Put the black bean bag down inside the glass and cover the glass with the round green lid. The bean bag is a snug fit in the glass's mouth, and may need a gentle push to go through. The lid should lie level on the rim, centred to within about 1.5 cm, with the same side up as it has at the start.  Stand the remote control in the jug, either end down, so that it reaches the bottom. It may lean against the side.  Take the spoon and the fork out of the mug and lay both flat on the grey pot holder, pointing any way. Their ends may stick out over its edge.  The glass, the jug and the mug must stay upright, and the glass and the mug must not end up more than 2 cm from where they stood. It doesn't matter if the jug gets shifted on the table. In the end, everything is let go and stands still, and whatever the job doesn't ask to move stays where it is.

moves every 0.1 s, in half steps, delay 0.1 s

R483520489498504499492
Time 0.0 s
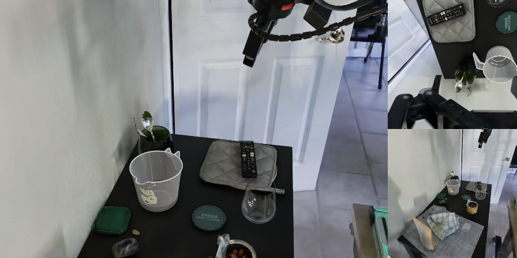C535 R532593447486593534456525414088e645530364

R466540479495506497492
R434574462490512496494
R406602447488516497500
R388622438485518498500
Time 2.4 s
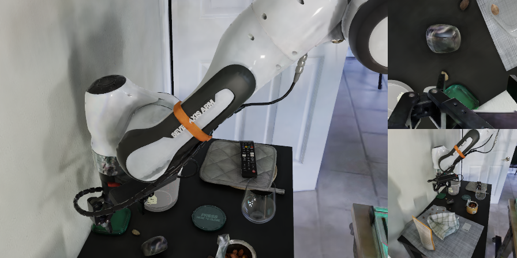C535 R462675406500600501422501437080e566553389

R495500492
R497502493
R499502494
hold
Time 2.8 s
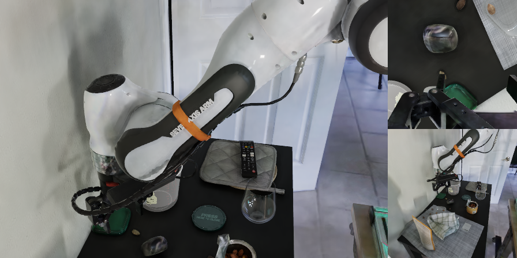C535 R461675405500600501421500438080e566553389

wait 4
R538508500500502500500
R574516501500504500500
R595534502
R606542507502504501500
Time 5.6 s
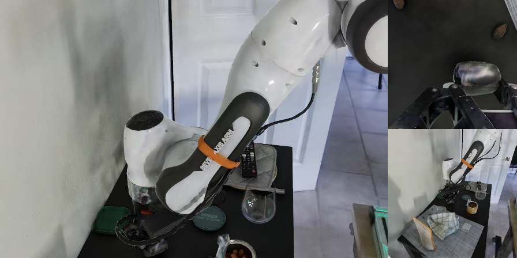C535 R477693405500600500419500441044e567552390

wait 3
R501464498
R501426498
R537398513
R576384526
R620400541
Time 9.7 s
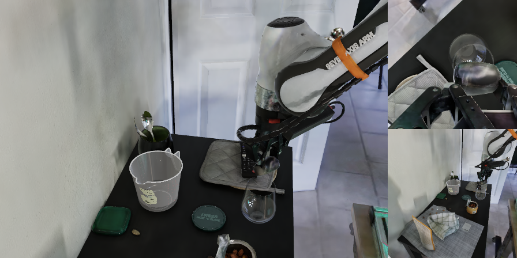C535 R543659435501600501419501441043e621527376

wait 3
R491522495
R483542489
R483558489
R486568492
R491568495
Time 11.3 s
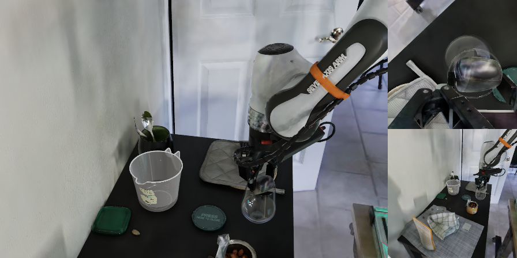C535 R541672435501600500420501440068e611529383

R503502492
R503500495
hold
hold
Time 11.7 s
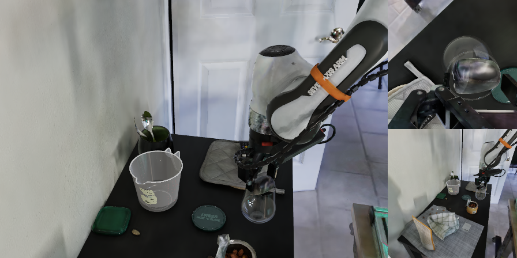C535 R541673434501600500420500441068e611529383

hold
hold
hold
hold
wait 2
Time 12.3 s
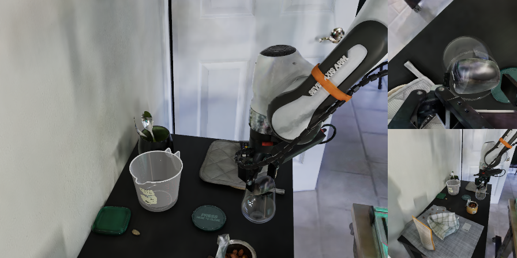C535 R541673434500600500419500441068e611529383

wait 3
R502480501
R502460501
R503446502
R506438501
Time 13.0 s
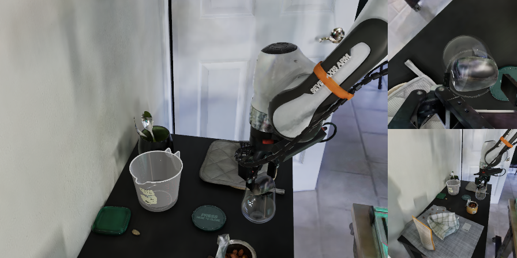C535 R541670434499600500419500441068e614528381

R506452501499500497460
R505470503499500497460
R504486505499500497460
R507496504500500496460
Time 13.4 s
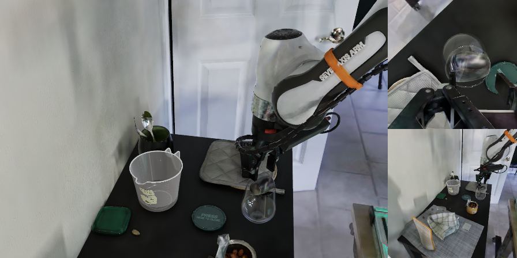C535 R541664434498600501419499441045e618527378

R507500504499500494460
R507500504499500494465
R504510505499500497475
R502520508501500498485
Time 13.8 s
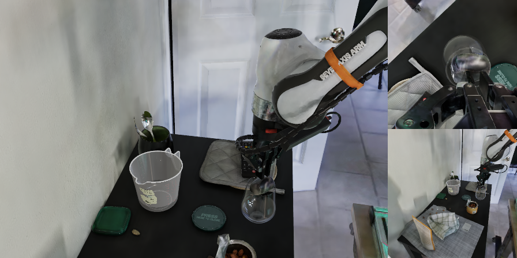C535 R541664433499600500419499441006e618527378

R499530509501500498495
R499540509
R498546511
R495550511
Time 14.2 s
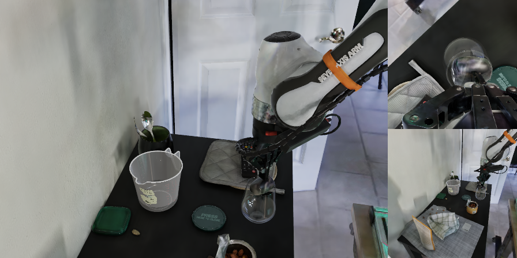C535 R542666433500600499419500441000e617528379

R498544511
R499536509
R500532507
R500528507
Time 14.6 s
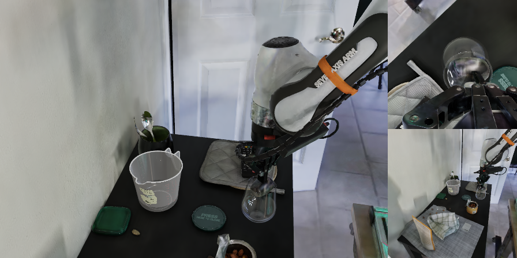C535 R541669433500600500419500441000e615528380

R500524507
R499520509
R500516507
R501512506
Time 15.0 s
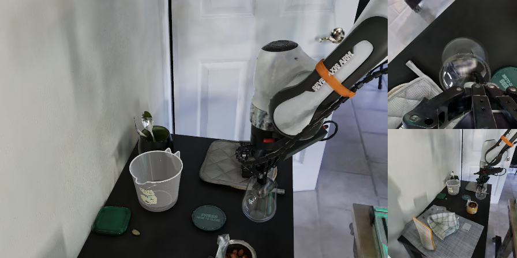C535 R541671434500600500419500441000e613528381

R502506504
R502500504
R501494506
R500492504
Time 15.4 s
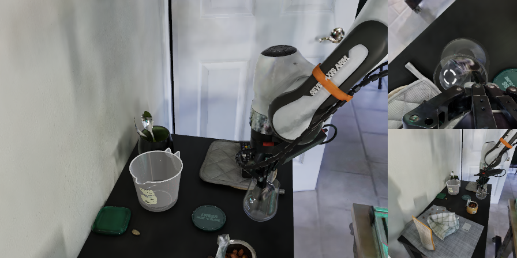C535 R542673434500600500419500441000e611529383

R499492502
R498492499
R498492499
R498492499
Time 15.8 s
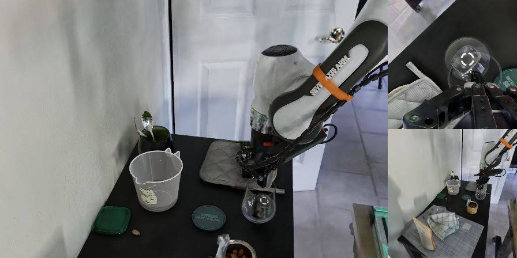C535 R542673434500600500419500441000e612528383

R498492499
R501494498
R502498497
R502500497
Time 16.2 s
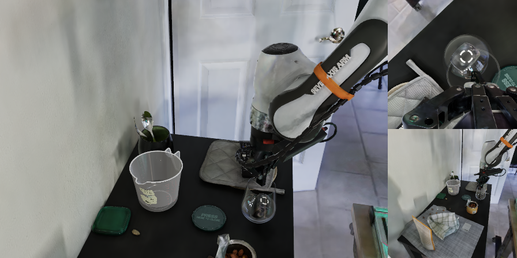C535 R541672435499600501419500441000e612528382

R503502495
R503502495
R503502495
R502500497
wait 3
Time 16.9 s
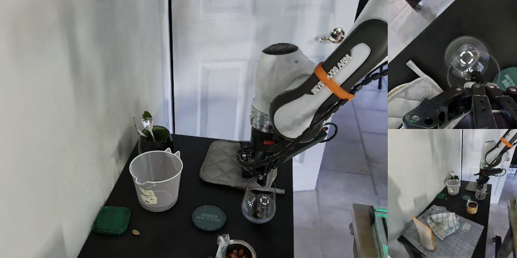C535 R542672434500600500419500441000e613528382

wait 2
R488466500
R478434501500498500500
R429456505500490500540
R383490510500484500540
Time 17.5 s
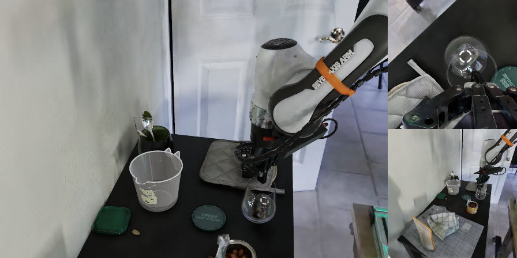C535 R540668434500600500420500440002e613528381

R350536511500480500540
R333572514498478496540
R341604517498480496540
R350624522497482498540
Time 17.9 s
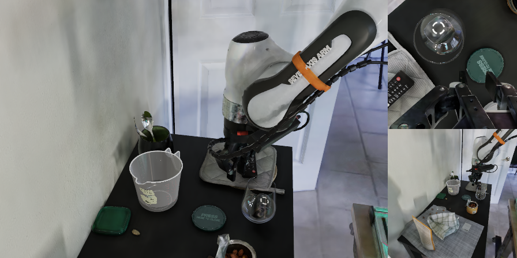C535 R520668434500600501427501432041e603531386

R388640522498488499540
R419648520498492499538
R450640516500496500529
R466628514499498502520
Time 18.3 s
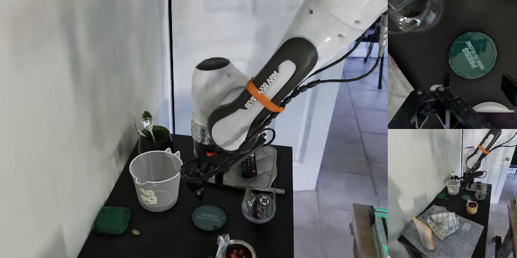C535 R509685436501600500431501428078e586540394

R473590509501498503510
R476558509
R479532508
R481520507
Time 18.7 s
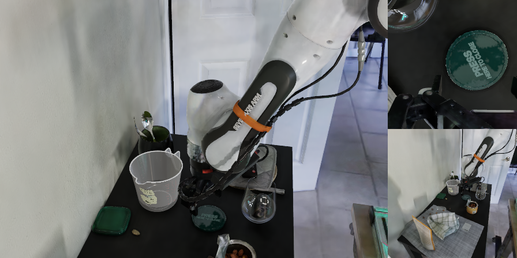C535 R508694436502600500431501428088e579545398

R484518507
R486520503
R489520503
R492518502
